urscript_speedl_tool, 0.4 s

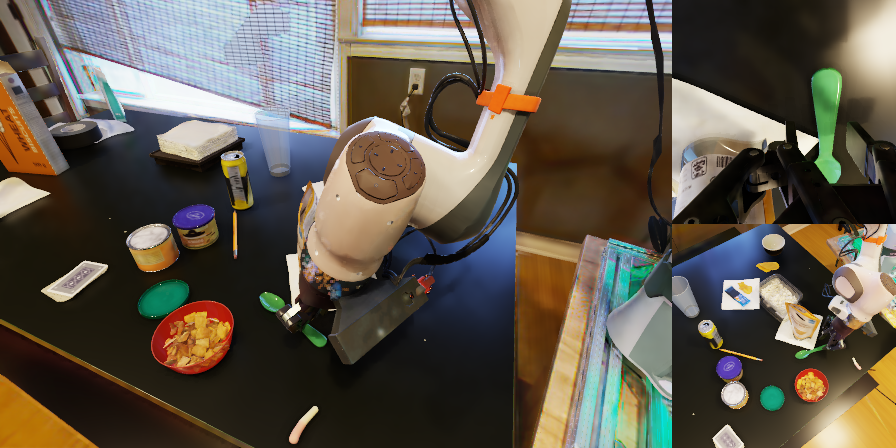R -53 440 348, -27 92 28, -74 -1 -67, 41. Camera 479, -2 59 80, 100 3 0

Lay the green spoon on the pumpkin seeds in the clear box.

speedl(in_tool([-0.001, 0.000, 0.001, 0.00, 0.00, 0.00]), a=5)
rq_move(133)
